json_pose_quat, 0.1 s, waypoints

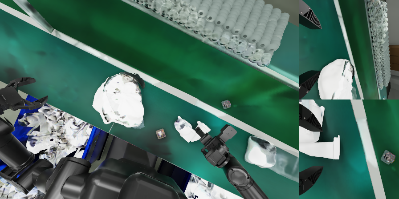R 311 -305 89, 30 -12 -95, -38 -93 -1, 82. L 263 533 215, 70 -43 -57, -52 -86 2, 94. Camera 277 92 880, 15 -5 -99, 33 -94 9
{"right": {"position": [0.311, -0.305, 0.089], "rotation": [0.028, 0.968, -0.189, 0.159], "gripper": 0.082}, "left": {"position": [0.263, 0.533, 0.215], "rotation": [0.132, 0.855, -0.233, 0.444], "gripper": 0.094}}

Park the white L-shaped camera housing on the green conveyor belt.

{"right": {"position": [0.319, -0.311, 0.051], "rotation": [0.033, 0.971, -0.182, 0.154], "gripper": 0.074}}
